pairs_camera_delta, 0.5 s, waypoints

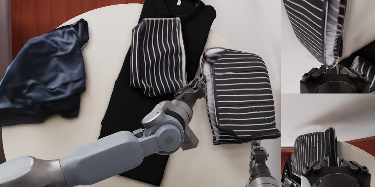R 318 148 1009, 15 -41 90, 4 91 40, 24. L 181 -45 1084, 43 -49 76, -74 29 61, 25. Camera 1074, 0 -36 -93

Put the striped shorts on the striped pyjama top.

R: position x=+14 y=+0 z=+0 rotation rx=+0.1 ry=+0.3 rz=+0.0 grip=-1 | L: position x=+6 y=+2 z=-1 rotation rx=+0.1 ry=-0.2 rz=+0.0 grip=-1
